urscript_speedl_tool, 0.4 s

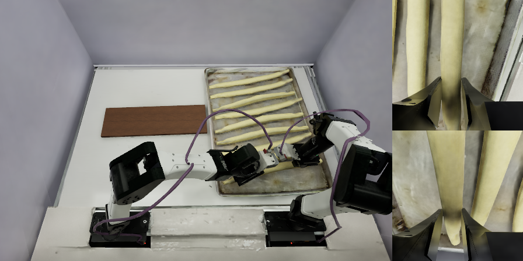R 408 811 321, -24 97 -8, -17 4 98, 26. L 197 802 270, 67 72 20, 32 -4 -95, 26. Camera 859, 1 87 50, 100 -1 0

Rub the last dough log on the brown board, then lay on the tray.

speedl(in_tool([-0.002, 0.000, 0.014, 0.00, 0.00, 0.00]), a=5) # right
rq_move(183) # right
speedl(in_tool([-0.011, -0.001, 0.009, 0.00, 0.00, 0.00]), a=5) # left
rq_move(184) # left
